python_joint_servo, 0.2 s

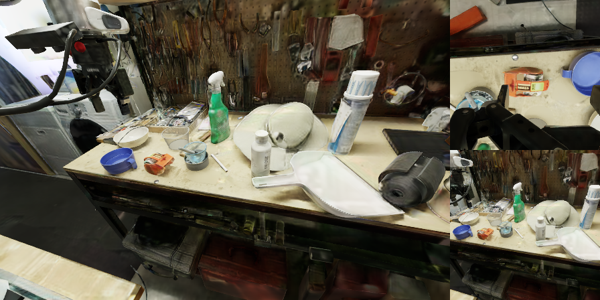R joints -8 -21 -15 -133 -7 109 -16, 377 -186 234, -10 1 -100, 8 100 0, 88. Camera 66 -585 378, 78 27 -56, 28 -96 -8
arm.servo_j([-0.147, -0.375, -0.266, -2.327, -0.128, 1.901, -0.282])
arm.gripper.move(0.088)

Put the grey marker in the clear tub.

arm.servo_j([-0.168, -0.289, -0.326, -2.294, -0.118, 2.008, -0.338])
arm.gripper.move(0.086)
